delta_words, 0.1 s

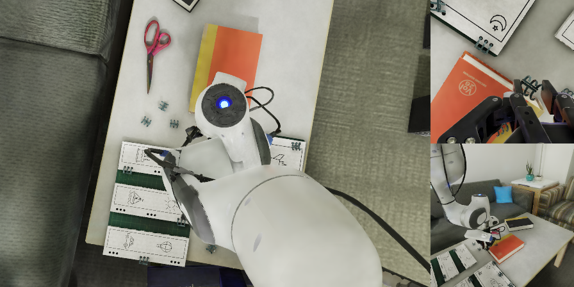R 37 865 81, 0 100 -1, -91 0 -41, 28. Camera 965, 5 100 5, 100 -5 0

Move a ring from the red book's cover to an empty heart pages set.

R left 15 near 31 cw 4 close 20
